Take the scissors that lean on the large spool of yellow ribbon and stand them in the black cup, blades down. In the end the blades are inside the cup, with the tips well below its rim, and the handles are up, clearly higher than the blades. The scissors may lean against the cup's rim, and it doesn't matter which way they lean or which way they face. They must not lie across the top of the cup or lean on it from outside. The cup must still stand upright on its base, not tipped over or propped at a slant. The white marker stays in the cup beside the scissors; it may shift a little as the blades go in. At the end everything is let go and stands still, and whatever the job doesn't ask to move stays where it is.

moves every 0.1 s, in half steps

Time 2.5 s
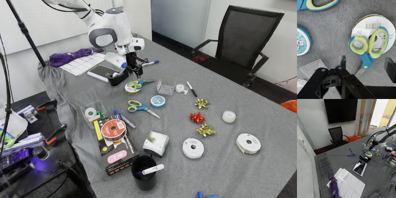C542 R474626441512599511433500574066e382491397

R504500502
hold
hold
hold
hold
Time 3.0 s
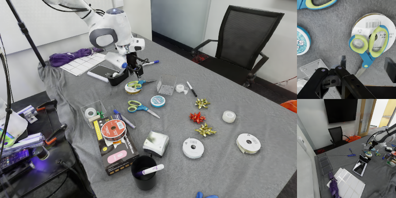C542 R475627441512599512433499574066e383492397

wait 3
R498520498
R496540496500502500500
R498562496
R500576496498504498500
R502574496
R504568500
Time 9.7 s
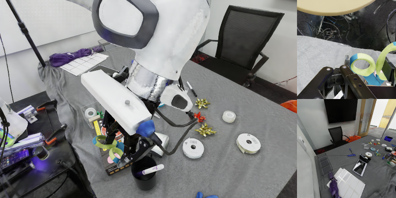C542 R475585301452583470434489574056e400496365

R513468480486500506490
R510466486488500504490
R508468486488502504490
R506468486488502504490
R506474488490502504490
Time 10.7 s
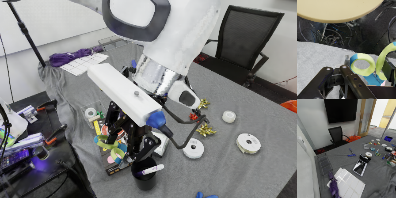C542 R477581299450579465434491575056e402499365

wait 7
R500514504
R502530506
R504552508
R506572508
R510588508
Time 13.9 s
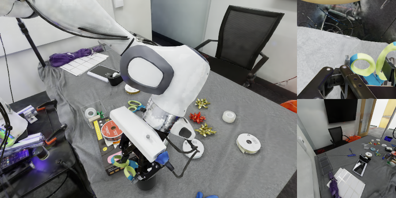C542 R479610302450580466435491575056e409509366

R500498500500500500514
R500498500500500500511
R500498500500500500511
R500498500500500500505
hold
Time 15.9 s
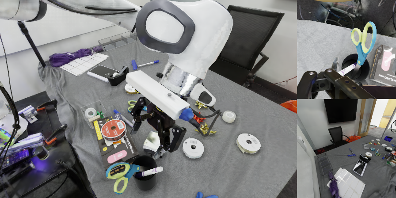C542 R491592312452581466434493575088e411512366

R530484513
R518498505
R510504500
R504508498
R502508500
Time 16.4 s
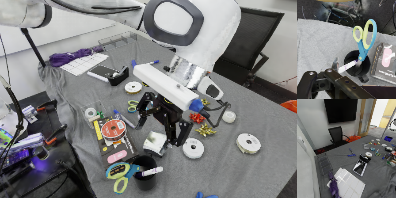C542 R494590313452580465434493575088e413516366

R500506500
R500506502
R500506500
R500504500
hold
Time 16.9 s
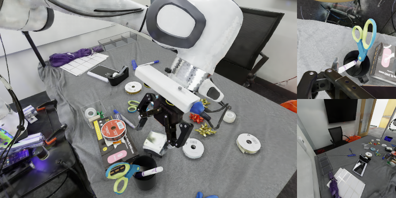C542 R494591313451580465435492575088e414518365

hold
hold
hold
hold
hold
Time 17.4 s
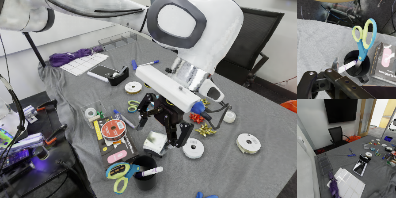C542 R494591313450580465435492575088e414518365

hold
hold
hold
hold
hold
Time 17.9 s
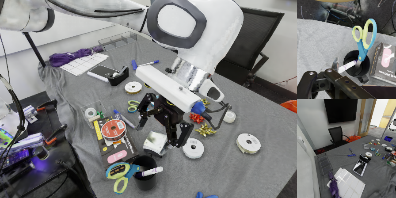C542 R494591313450580465434492575088e414518365

hold
hold
hold
hold
hold
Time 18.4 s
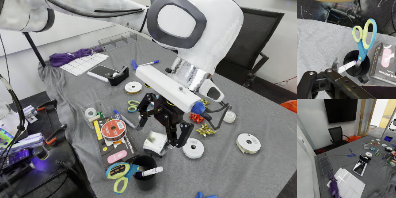C542 R494591313450580465434492575088e414518365

done
